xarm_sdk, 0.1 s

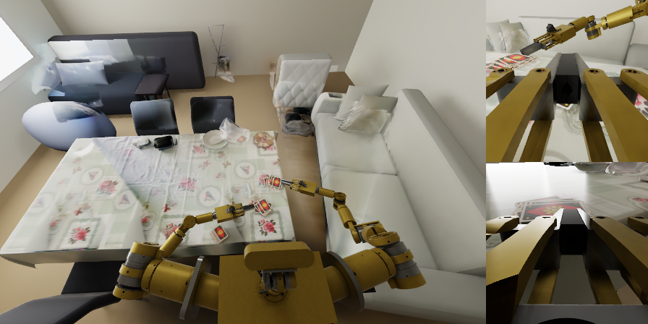R 621 -228 14, 48 84 -24, 87 -50 0, 0. L 403 17 91, 25 -96 -13, -97 -25 1, 0. Camera -111 80 1201, 62 -2 -79, -4 -100 -1
right.set_servo_cartesian([620.6, -228.3, 14.3, -179.3, -76.0, 59.3])
right.set_gripper_position(0)
left.set_servo_cartesian([402.7, 17.2, 90.8, 177.7, -82.5, -73.0])
left.set_gripper_position(0)

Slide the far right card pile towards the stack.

right.set_servo_cartesian([623.4, -214.4, 15.3, -178.6, -76.0, 58.8])
